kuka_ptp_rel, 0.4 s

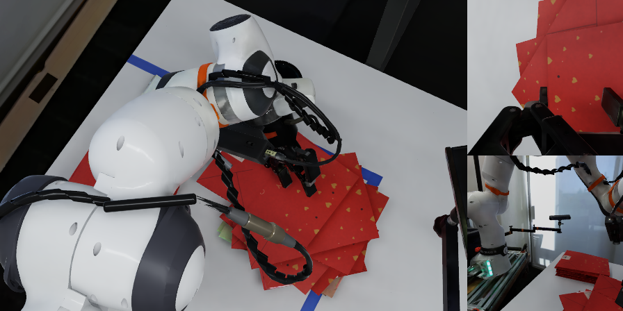R joints -1 26 -14 -109 -28 110 35, 482 -251 159, -46 -42 -78, 42 67 -61, 61. Camera 50 -183 1251, 40 5 -91, 12 -99 0

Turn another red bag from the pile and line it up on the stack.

PTP_REL {A1 1.95, A2 6.40, A3 1.91, A4 9.73, A5 4.17, A6 -9.67, A7 1.75}
GRIP(60.5)
